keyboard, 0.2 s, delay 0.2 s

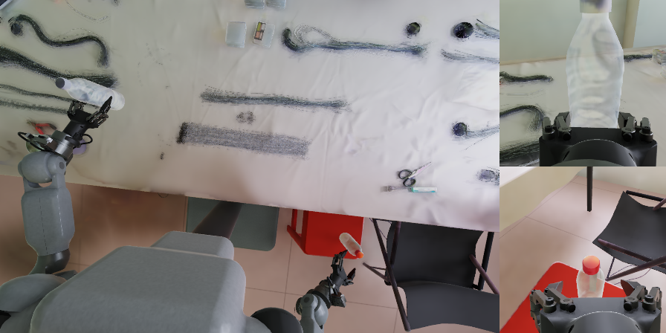R 364 1004 -476, 65 70 29, 41 0 -91, 89. L -556 771 180, 32 43 84, 94 0 -35, 68. Camera 927, -7 99 -8, 100 7 0

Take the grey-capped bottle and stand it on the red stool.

R> a1 L> d1 r2 x41
